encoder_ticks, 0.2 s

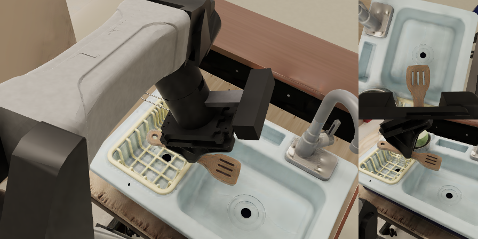R joints 12 75 59 -73 24 87, 210 14 149, 12 -39 -91, -97 -26 -1, 19. Camera -42 -138 629, 49 34 -80, 57 -82 0
2183,2896,2725,1219,2322,3034,19

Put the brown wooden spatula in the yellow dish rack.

2332,2933,2783,1116,2221,3225,0
